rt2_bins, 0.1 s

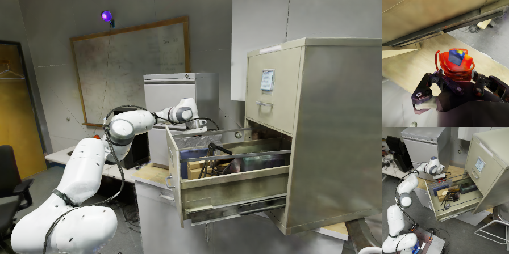R 762 22 205, 7 -17 -98, -49 85 -19, 73. Camera -192 -533 662, 82 52 -25, 53 -85 -3

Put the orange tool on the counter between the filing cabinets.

0 131 128 124 126 125 127 151
